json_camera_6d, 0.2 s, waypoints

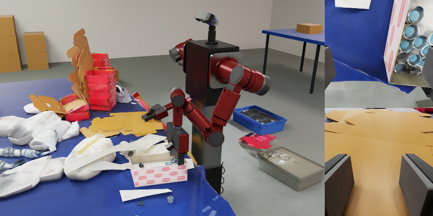R -120 69 2304, -87 41 -27, -41 -31 86, 39. L 65 224 1520, 0 93 36, -36 -34 87, 78. Camera 877, 0 -94 -34
{"right": {"position": [-0.120, 0.069, 2.304], "rotation": [-0.263, -0.858, -0.441, -0.410, -0.314, 0.856], "gripper": 0.039}, "left": {"position": [0.065, 0.224, 1.520], "rotation": [-0.933, 0.129, -0.336, -0.360, -0.339, 0.869], "gripper": 0.078}}

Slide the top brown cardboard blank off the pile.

{"right": {"position": [-0.114, 0.069, 2.307], "rotation": [-0.263, -0.851, -0.454, -0.466, -0.300, 0.832], "gripper": 0.039}, "left": {"position": [0.065, 0.224, 1.520], "rotation": [-0.933, 0.129, -0.336, -0.360, -0.339, 0.869], "gripper": 0.078}}
